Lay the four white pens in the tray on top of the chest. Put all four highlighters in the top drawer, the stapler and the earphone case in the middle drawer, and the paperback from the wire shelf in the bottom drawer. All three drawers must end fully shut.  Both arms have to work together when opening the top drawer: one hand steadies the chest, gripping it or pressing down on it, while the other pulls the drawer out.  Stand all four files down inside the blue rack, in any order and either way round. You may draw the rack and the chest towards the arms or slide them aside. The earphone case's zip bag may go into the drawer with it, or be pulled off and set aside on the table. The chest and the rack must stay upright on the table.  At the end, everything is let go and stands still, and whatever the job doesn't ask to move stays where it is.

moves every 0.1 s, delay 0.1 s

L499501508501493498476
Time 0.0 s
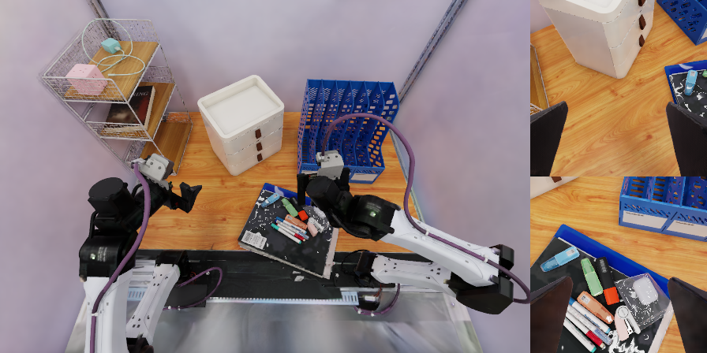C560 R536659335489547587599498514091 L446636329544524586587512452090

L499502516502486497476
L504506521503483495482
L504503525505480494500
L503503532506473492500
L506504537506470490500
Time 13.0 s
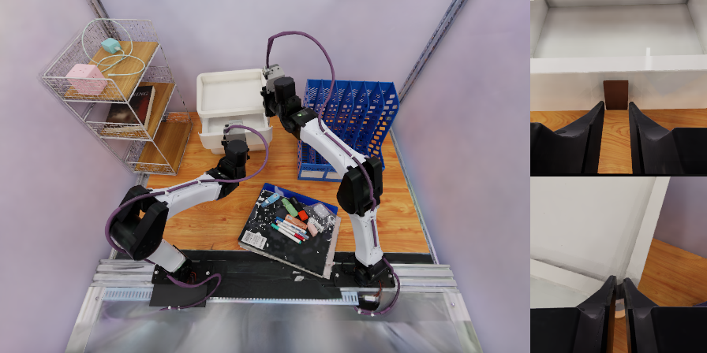C560 R496651419459528587590499543008 L472668385490518598600502509020

R502511496497500498500 L501498456499500501490
R503510496497500498500 L499498469
R503511496496500498500 L497497479
R503510496496500498500 L496497488
R503510496496500498500 L496497490
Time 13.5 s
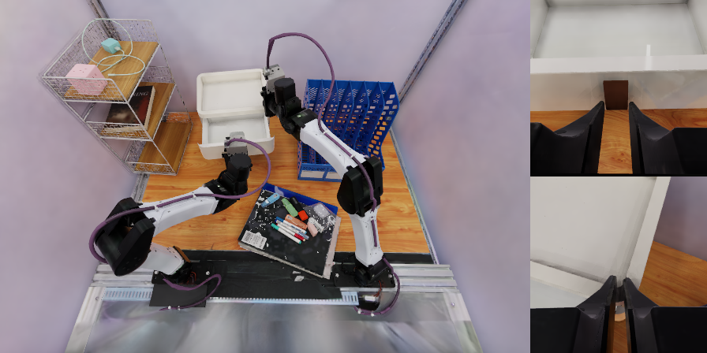C560 R496651419459526587590499543008 L474668375490519598600502510020

R503510496496500498500 L496497490
R503510496496501498500 L496497490
R503510496496501498500 L496497492
R503510496496501498500 L496497495
R503510496496500498500 L496497499
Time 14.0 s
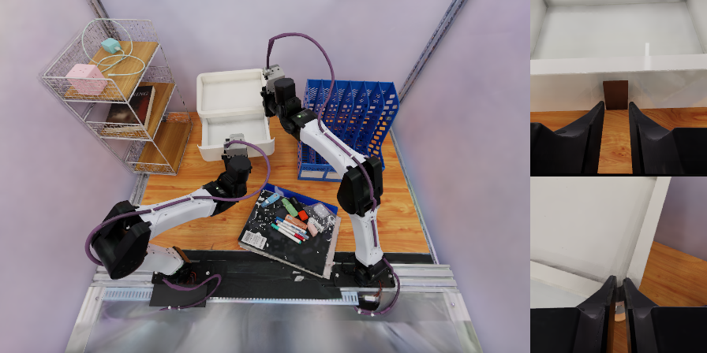C560 R496651419458526587590499543008 L474668373492519598600502508020

R503510496496500498500 L497497500
R503510496496500498500 L497497501
R503510496496501498500 L497497501
R503510496496501498500 L497497501
R503510496496501498500 L497497501
R503510496496500498500 L497497501
R503510496496500498500 L498497501
R503510496496500498500 L498497501
R503510496496501497500 L498497501
R504510496496501497500 L498498501
R503510496496501498500 L498498501
R503510496496500498500 L499498501
R503510496496500498500 L499498500
R503510496496500498500 L499498500
R503510496496501498500 L499498501
R507506490493501496500 L498498501
R510501485491502495500 L499498501
R512492481492502496500 L499498500
R515483478492502496500 L499498500
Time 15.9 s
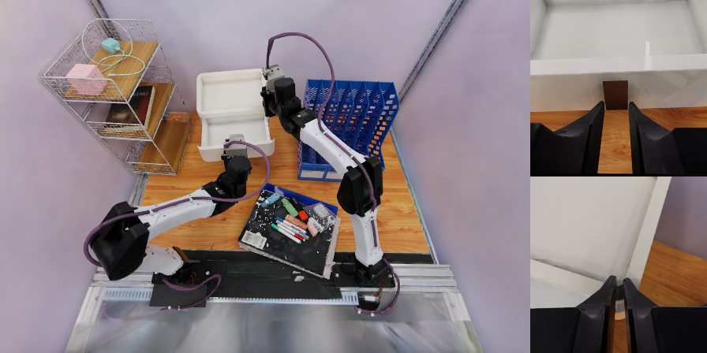C560 R496651418458527587590499543008 L474668372492520598600503508020

R524478472494503498500 L499498501
R533472468496504499500 L499498501
R549478462498505501500 L494497500501503499490
R559473462502505503500 L488497499501508499490
R567468460505506504500 L481498499500511499490
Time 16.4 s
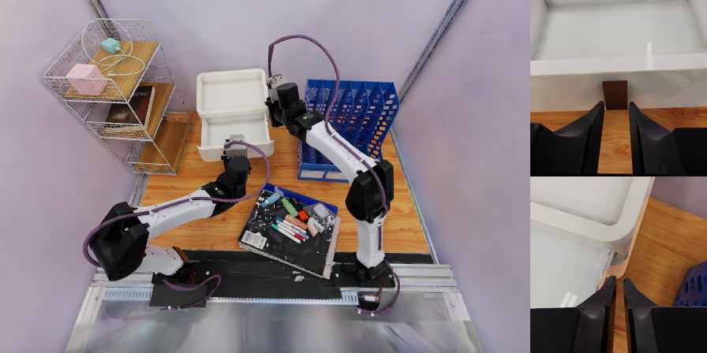C560 R507662403464549579590497543008 L472668371493519598600505507020

R567458468509506507500 L479498501500513498490
R557446474514505509500 L481499503500514498490
R548441478516503509500 L484501503499514498490
R547444478517502508500 L483502504499513497490
R551451476516501507500 L482501504500512496490
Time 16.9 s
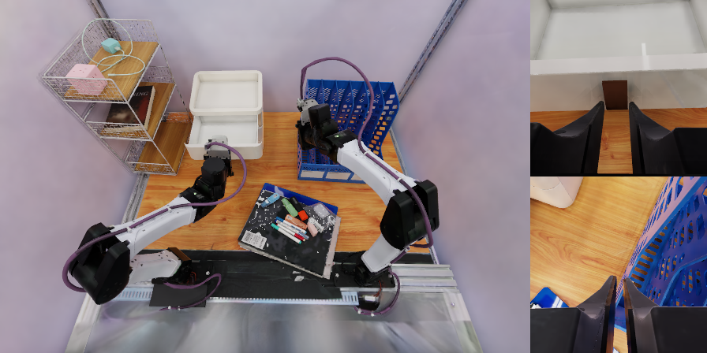C560 R533669386471560575593499536008 L460667371501520598600506497020

R556458473515501506500 L491502503499510496490
R558459473514501505500 L500502502499508496490
R556461473514500504500 L509500502500507496490
R555465472514499502500 L512500502500507495490
R554470471513498501500 L512500502500507495490
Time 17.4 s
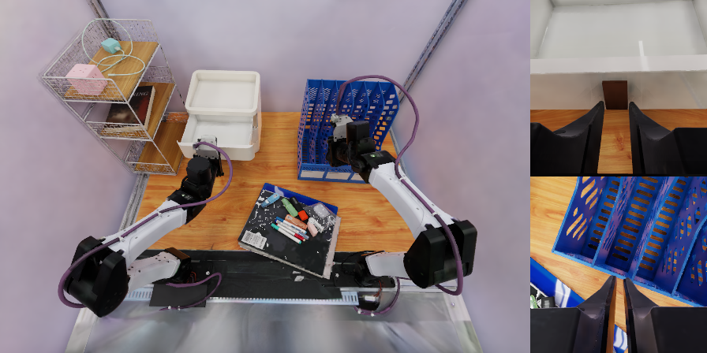C560 R556673371475563573595502530008 L454668371504520598600506495020

R554473471513497500500 L512500502500507495490
R554474473513497499500 L512500502500507495490
R555476473513497498500 L512500502500506496490
R551473480515498497500 L512500501500506496490
R547471487516500496500 L512500501500505496490
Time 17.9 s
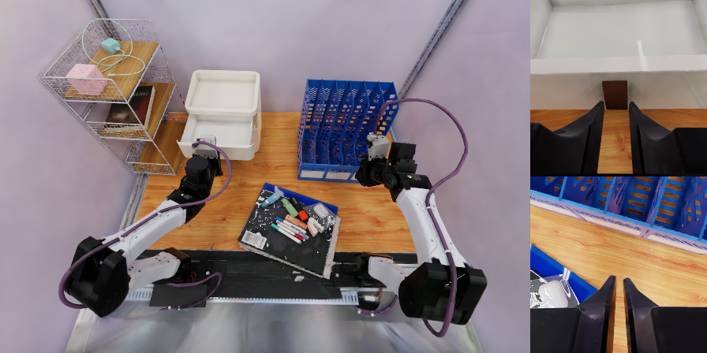C560 R581678354479567571597506523008 L454668372505520598600506494020

R528468499517497495500 L512500501500505496490
R513466508517495495500 L511500501500504496490
R502464514517494494500 L508501500500503497490
R502463516517495494500 L506501500
R504463517517497493500 L504500500
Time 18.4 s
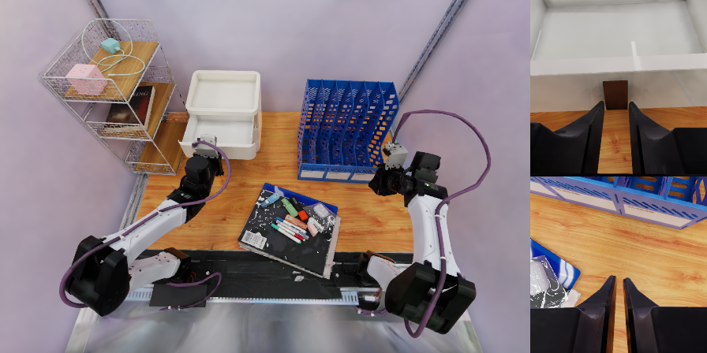C560 R589680348479567571597508521008 L455668372508520598600503491020

R505463517517497493500 L503500500
R506465517517498494500 L502500499
R506469516515499495500 L502500499
R506475515511500496500 L502500499
R505482512508500497500 L502500499
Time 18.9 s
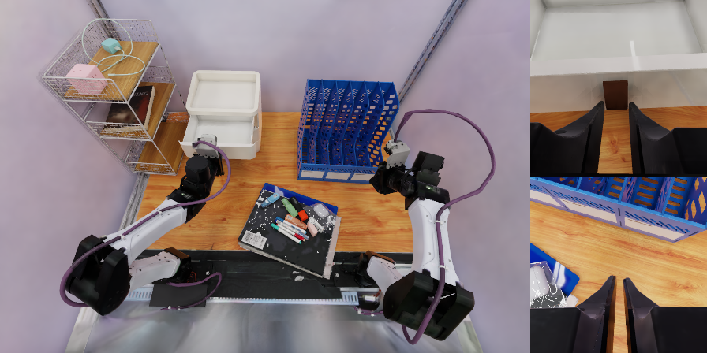C560 R589673350479560577597502525008 L456668372509520598600502491020

R504491508504500498500
R503498503
R501502500
R501503499
R501503499
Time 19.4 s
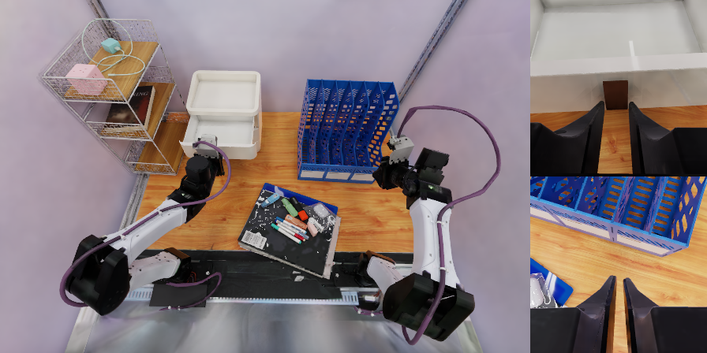C560 R590670353480556580597499525008 L456668372509520598599502490020

R500503499
R500502499
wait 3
R500502499
hold
L499500500500500500523
L499500500500500500523
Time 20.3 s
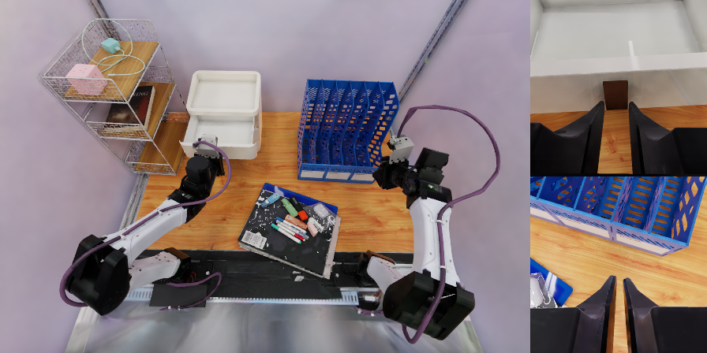C560 R590670353480557580597499525008 L456668372509520598599502490020

L499500500500500500522
L492508499496497502500
L489513499494496503500
L489514499494496503500
L491513499494496503500
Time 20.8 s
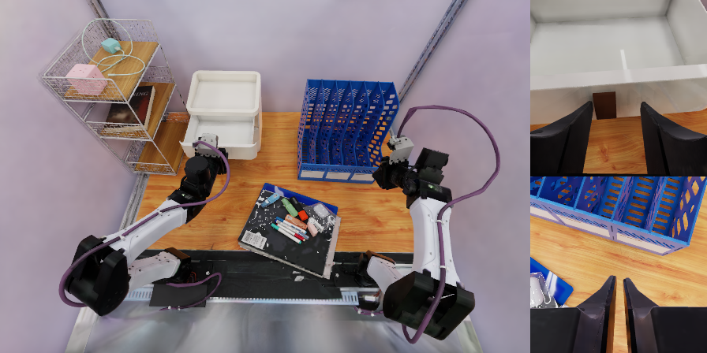C560 R590671353480557580597500525008 L459665372514515598599500486042

L488512487493495504500
L486509477491493504500
L502506473489489503540
L519507475486486501540
L543513481482484502537
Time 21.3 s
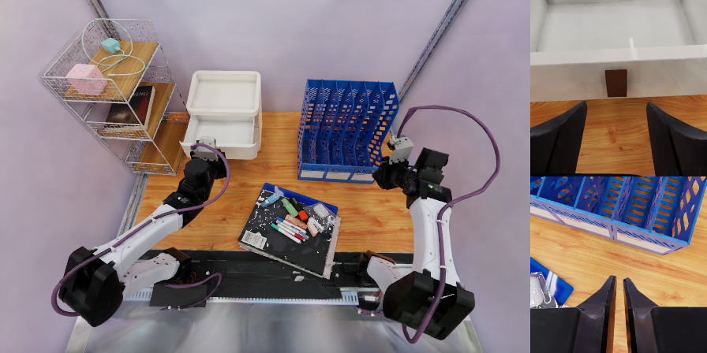C560 R590671353480557580597500525008 L458665367508522597600501491067

L550518485480480503510
L549524484480478505507
L545526481481478505500
L535529479483477506500
L529531477484478506500
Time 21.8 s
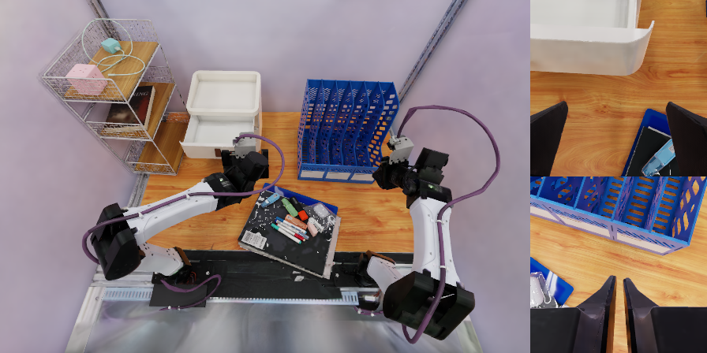C560 R590671353480557580597500525008 L486667362497542591600500503090

L525537474485478506500
L523542470485479507500
L524544468485480508500
L525544468485481508500
L524542469486483508500
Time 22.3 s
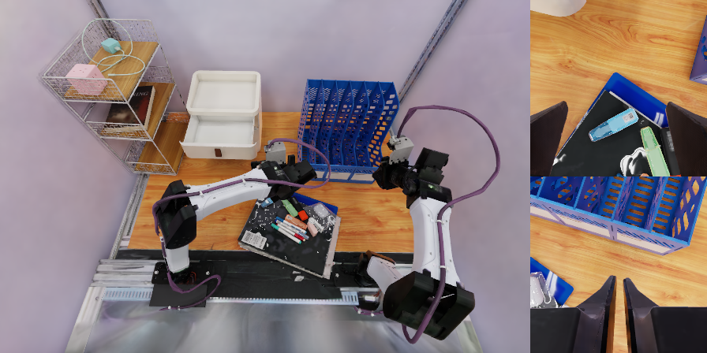C560 R590671353480557580597500525008 L507680355478559578597503525090

L522541469485485508500
L519539470485486507500
L517538471485487506500
L513543475486489506500
L509548479487491506500
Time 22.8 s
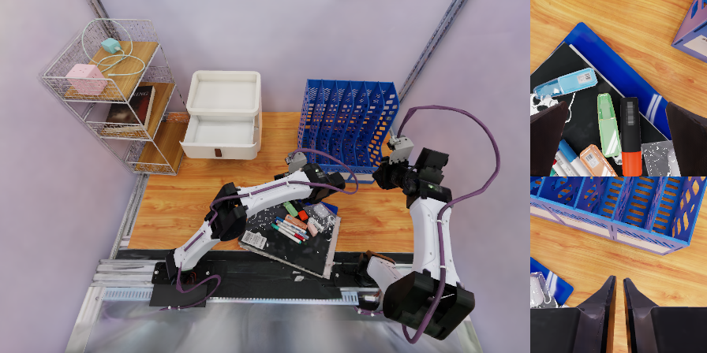C560 R590671353480557580597500525008 L524693350470570565592503539090

L499537482490494507500
L492524485493496507500
L488510487495498507500
L489503490497499507500
L489502491498500507500
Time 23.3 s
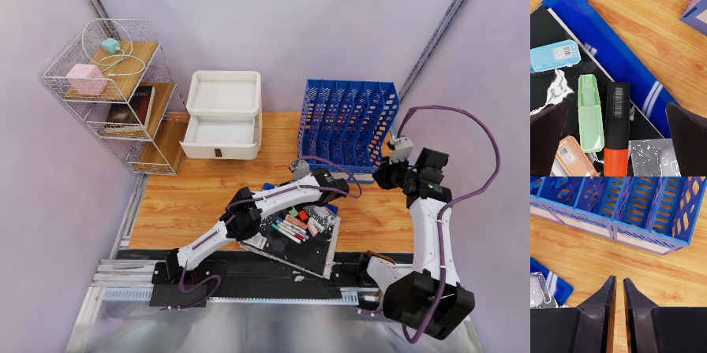C560 R590671353480557580597500525008 L526702347467574558590506544090

L490503492498501507500
L490506492498501507500
L491506494498501507500
L492506496499500505500
L494506499499500504500
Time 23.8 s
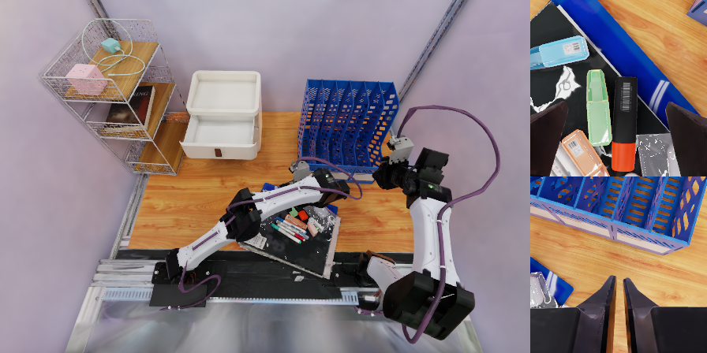C560 R590671353480557580597500525008 L525702345465574557590510543090

L497504501
L499502502
L499501502
hold
hold
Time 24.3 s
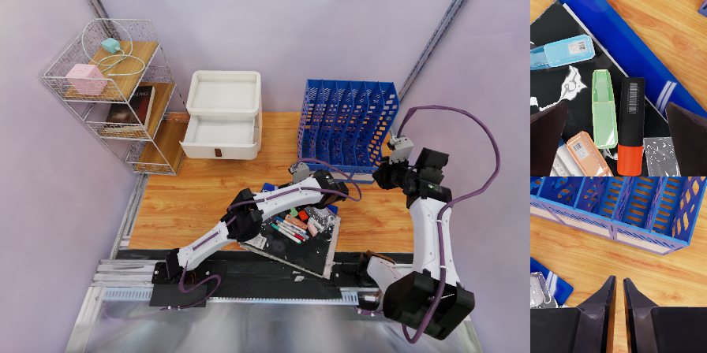C560 R590671353480557580597500525008 L523703345462574556589513543090

L501499502
L501498502
L502498502
L502498502
L502498502
L502498502
L508490498501507498500
L515483494501513496500
L515474487500517496500
L515460481501519494500
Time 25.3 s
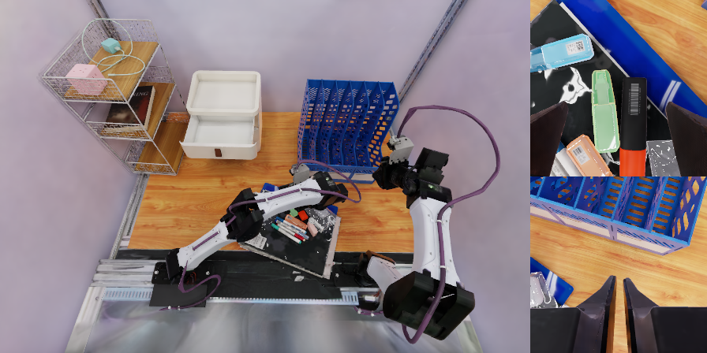C560 R590671353480557580597500525008 L524706343464574557591516537090

L514457485502515493500
L511464491502510493500
L508477498501505495500
L504488500501503497500
L503490500500502498500
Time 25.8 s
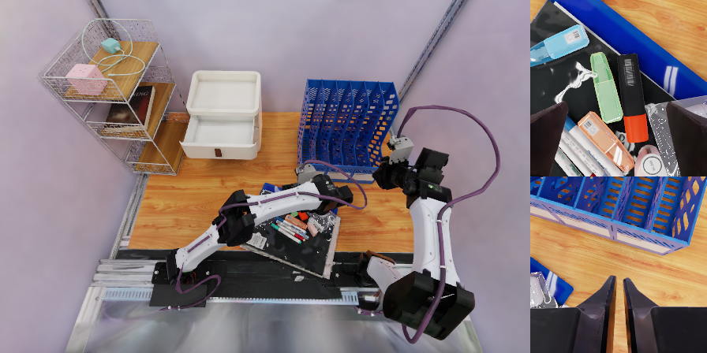C560 R590671353480557580597500525008 L527697340474575561596512527090

L503490500501502498500
L502490500
L502490500
L502490500501501497500
L502491500
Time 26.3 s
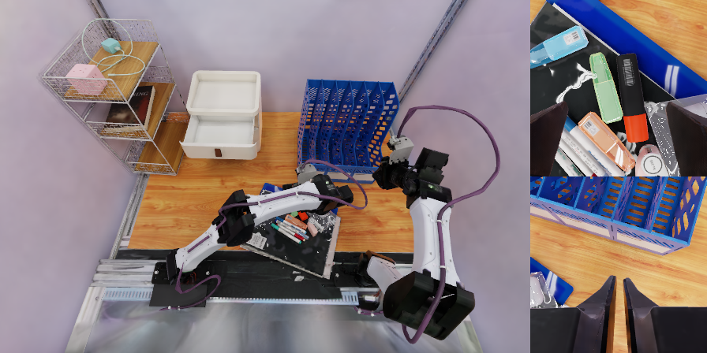C560 R590671353480557580597500525008 L527696340475575562596511525090

L501494500
hold
L499505499
L499506499
L499505499
